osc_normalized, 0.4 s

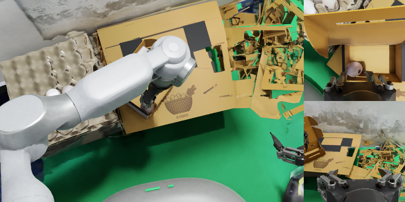R 298 -336 381, 78 21 -60, 25 -97 -1, 97. L 445 2 235, -8 17 -98, 72 -67 -17, 44. Camera 153 32 1382, 25 -3 -97, -12 -99 0

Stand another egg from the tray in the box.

[0.000, 0.000, 0.000, 0.000, 0.000, 0.000, -1.00, -0.107, 0.109, 0.253, -0.110, -0.042, -0.072, -0.07]
